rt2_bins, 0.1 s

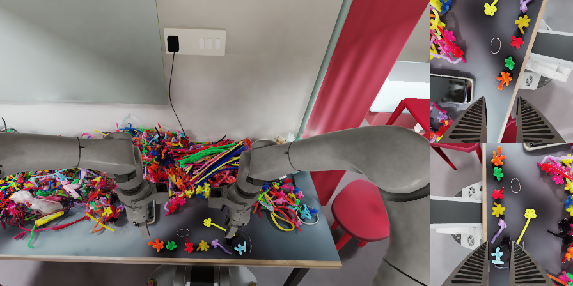R 425 -82 139, 0 14 -99, 100 0 0, 38. L 420 195 138, 0 0 -100, -95 -30 0, 56. Camera -4 -22 962, 72 -1 -70, 2 -100 3

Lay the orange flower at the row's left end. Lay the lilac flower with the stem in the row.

0 128 128 128 128 128 128 169 128 128 129 128 128 128 133
